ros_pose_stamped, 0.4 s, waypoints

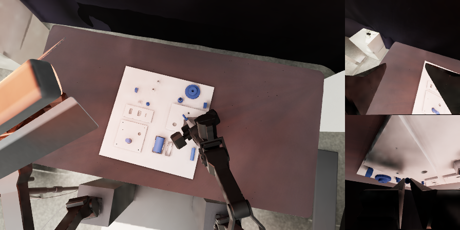R 369 -68 55, 53 43 -73, -65 76 -1, 9. L 350 363 302, 74 23 -63, 31 -95 2, 86. Camera 221 -38 965, 17 3 -98, 13 -99 -1
right_pose: {position: {x: 0.3690, y: -0.0682, z: 0.0550}, orientation: {x: -0.322, y: 0.873, z: 0.121, w: 0.346}}
right_gripper: {position: 0.0093}
left_pose: {position: {x: 0.3505, y: 0.3627, z: 0.3021}, orientation: {x: -0.891, y: -0.143, z: -0.427, w: 0.059}}
left_gripper: {position: 0.0860}

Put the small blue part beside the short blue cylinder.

right_pose: {position: {x: 0.3630, y: -0.0368, z: 0.0609}, orientation: {x: -0.544, y: 0.745, z: 0.027, w: 0.385}}
right_gripper: {position: 0.0026}
